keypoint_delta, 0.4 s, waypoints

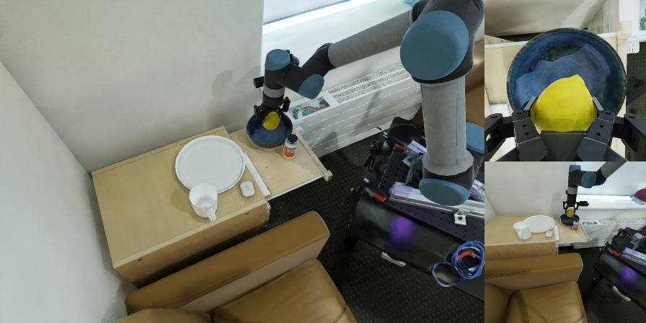R 109 926 799, 0 100 1, 94 0 34, 61. Camera 1042, 0 84 55, 100 0 0

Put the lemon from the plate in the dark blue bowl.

R500523500537500513462501485
